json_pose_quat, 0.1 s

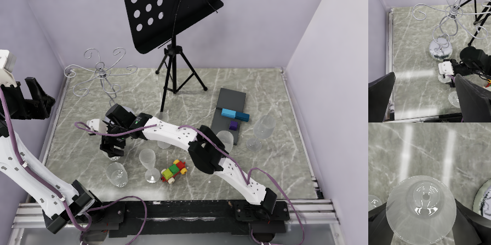R 243 280 80, -11 77 -63, 99 13 -1, 68. L 206 379 457, 90 -9 -43, -9 -100 2, 89. Camera -180 5 966, 52 -3 -85, -2 -100 2
{"right": {"position": [0.243, 0.280, 0.080], "rotation": [0.325, -0.598, -0.677, -0.280], "gripper": 0.068}, "left": {"position": [0.206, 0.379, 0.457], "rotation": [0.033, 0.846, -0.034, 0.531], "gripper": 0.089}}

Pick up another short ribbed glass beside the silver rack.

{"right": {"position": [0.242, 0.279, 0.094], "rotation": [0.325, -0.598, -0.678, -0.277], "gripper": 0.049}, "left": {"gripper": 0.090}}
